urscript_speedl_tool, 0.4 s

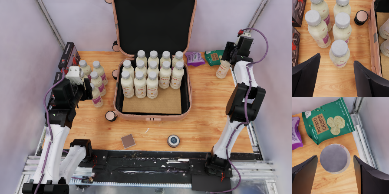R 470 777 731, 25 51 83, 96 0 -28, 59. L -302 715 484, 3 39 92, 100 1 -4, 57. Camera 961, -1 86 51, 100 2 0

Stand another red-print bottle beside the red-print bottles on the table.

speedl(in_tool([0.039, -0.116, -0.177, 0.21, 0.03, -0.11]), a=5) # right
rq_move(83) # right
speedl(in_tool([0.000, 0.000, 0.000, 0.00, 0.00, 0.00]), a=5) # left
rq_move(89) # left
